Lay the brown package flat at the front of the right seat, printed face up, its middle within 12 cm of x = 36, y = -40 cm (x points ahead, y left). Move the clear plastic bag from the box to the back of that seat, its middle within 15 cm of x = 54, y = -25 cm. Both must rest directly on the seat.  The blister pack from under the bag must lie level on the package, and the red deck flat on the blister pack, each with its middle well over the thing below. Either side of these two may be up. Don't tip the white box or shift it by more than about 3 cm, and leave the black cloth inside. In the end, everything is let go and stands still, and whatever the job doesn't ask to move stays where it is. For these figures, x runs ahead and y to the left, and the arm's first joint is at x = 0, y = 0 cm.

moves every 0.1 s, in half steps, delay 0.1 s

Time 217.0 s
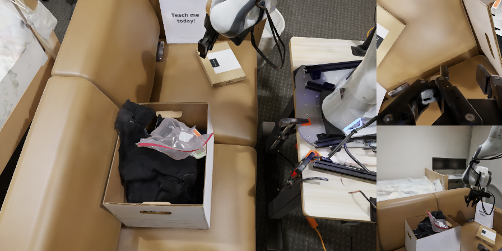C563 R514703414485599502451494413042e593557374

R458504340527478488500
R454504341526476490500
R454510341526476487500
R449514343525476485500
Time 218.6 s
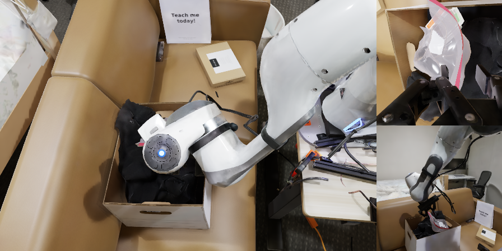C563 R493710337504591541494542409042e579575334

R495500482
R497500483
R499502484
R500504487
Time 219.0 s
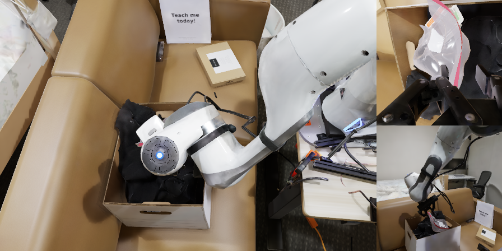C563 R492709335504591541494542409042e579575334

R501504492
hold
hold
hold
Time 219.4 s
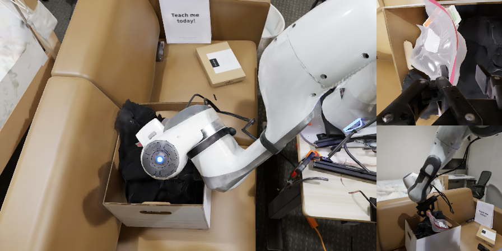C563 R492710334504591541495542409042e579576333

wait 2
R502522510
R505546518500502500500
R504564524
R504574526
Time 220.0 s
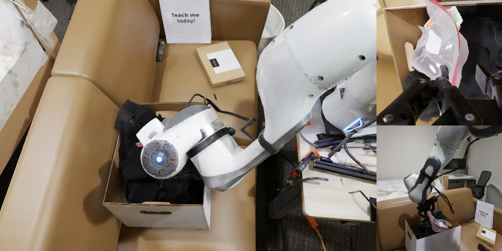C563 R493713337506590543495543410042e577577333

R500576524
R499572522498500505500
R500566520496500505500
R501562518495500506500
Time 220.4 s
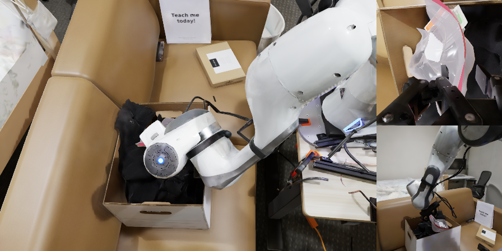C563 R493723341506590544496544410042e573582331

R499544511495502506500
R500526504495502506500
R501512498496502505460
R499504493496502505460
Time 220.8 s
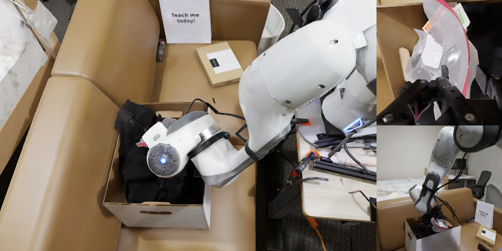C563 R493729343506590544496544410040e571585331

R499502493496502505461
R499502493496502505470
R501502494496502505479
R502500496497500503482
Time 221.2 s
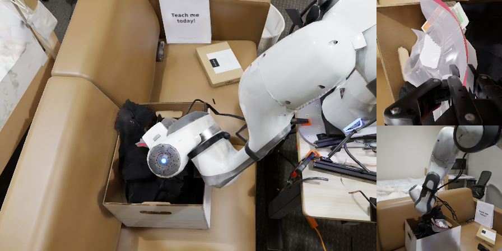C563 R493729343505590543495543410018e571585330

R502500496497500503483
R502500496497500503484
hold
hold
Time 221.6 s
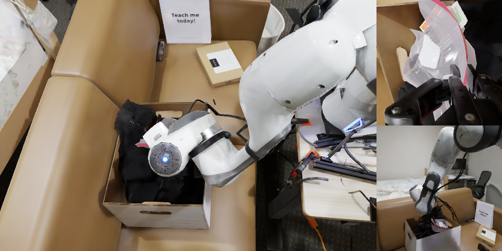C563 R493729343504591542494542410017e571585331

hold
hold
hold
hold
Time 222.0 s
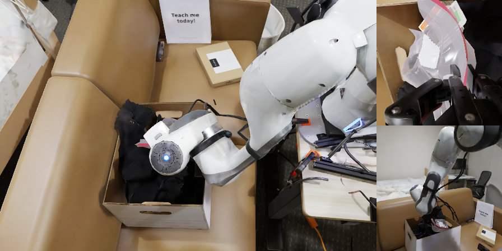C563 R493729342504591541494542409016e572584331

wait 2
R503464499
R503430499
R502382501
R503338508
R508310530502498495490
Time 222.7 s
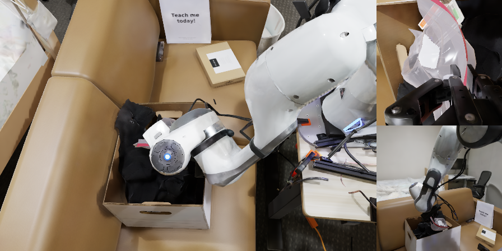C563 R492720340502591540493540409016e576579333

R513300550505496494490
R517328598509490491490
R519358636511486490490
R521410672514482489490
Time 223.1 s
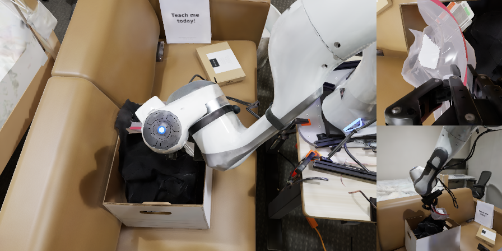C563 R491696347501591541495541409016e585568340

R519448691514478489490
R518474697514478489490
R511486694513476491490
R505488691512474492490
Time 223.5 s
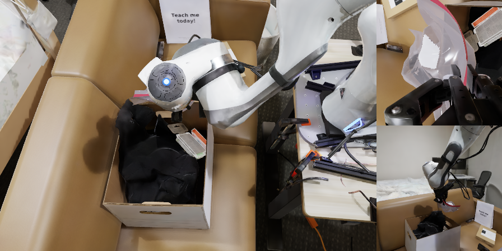C563 R494692373502589546504545411016e588562349

R501486687512474492490
R499484686512474492490
R499484686512474492490
R497498685512474492490
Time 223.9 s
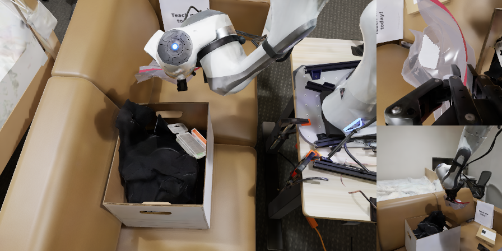C563 R495693399500587549515549414016e586562355

R497514685512474492490
R496548674515472491490
R495578665516472490490
R493612642518474490490
